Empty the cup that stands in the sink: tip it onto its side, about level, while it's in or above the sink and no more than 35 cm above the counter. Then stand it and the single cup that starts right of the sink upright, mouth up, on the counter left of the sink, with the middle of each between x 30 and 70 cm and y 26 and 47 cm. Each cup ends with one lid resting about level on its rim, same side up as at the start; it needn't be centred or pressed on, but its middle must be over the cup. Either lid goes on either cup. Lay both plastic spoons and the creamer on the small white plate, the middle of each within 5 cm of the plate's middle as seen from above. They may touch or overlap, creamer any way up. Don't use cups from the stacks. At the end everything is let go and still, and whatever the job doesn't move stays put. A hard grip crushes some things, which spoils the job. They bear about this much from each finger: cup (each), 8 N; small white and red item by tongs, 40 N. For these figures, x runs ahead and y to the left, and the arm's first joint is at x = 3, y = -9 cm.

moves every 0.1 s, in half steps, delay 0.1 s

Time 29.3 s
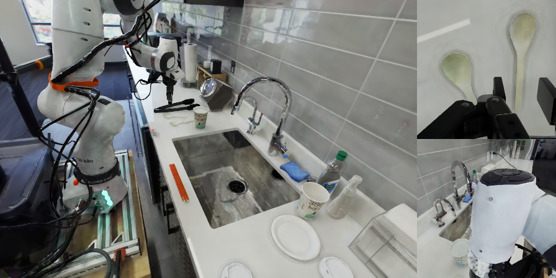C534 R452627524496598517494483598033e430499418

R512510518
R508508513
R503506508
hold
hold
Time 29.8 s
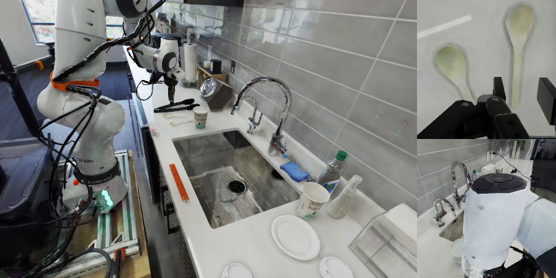C534 R454628527497599516494484599033e431501420

R498496498
R500496496
R500496496
R500496496
R499496496
R499496496
R499496496
R499496496
R503524506
R506552519
R507560521
R510582535
R514594548
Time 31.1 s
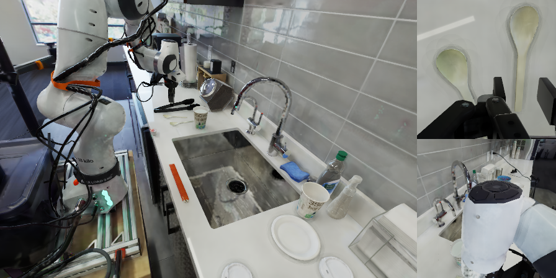C534 R454632527497599514494486599033e432503423

R515596554
R512578548
R511570544
R509560541
R507554537
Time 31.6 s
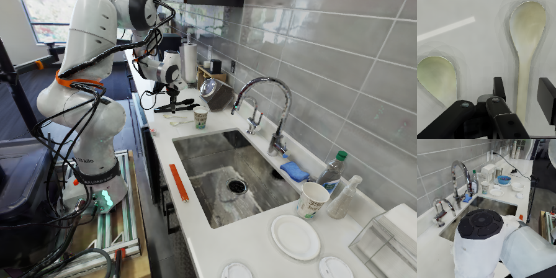C534 R455645531497599513494487599033e435510431

R506544533
R506538529
R507534527
R507530525
R505530523
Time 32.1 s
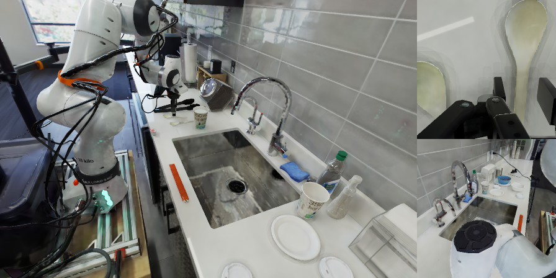C534 R455650533496599513494487599033e436514435

R505532521
R506534519
R506532519
R506532519
R504530519
